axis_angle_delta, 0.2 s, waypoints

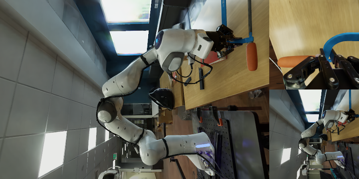R 482 -309 107, 5 17 -98, 99 -16 2, 20. Camera 193 -828 516, 18 98 4, 0 4 -100

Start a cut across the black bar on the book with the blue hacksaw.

position: -0.2 -1.4 -2.7; rotation: -0.98 0.18 0.00 11.4; gripper: 0.0
